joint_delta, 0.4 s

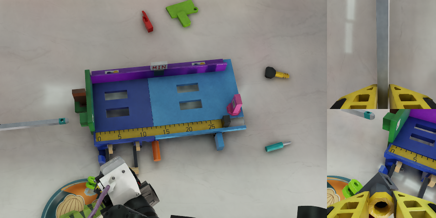R joints 76 99 42 18 37 23, 201 65 76, 74 45 -50, 55 -84 5, 22. L joints 24 98 68 -58 18 109, 304 386 77, 15 -26 -95, -99 -10 -13, 11. Camera 3 2 859, 40 -5 -91, -3 -100 4

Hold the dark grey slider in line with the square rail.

R507496490579538486478 L500500500500500500489
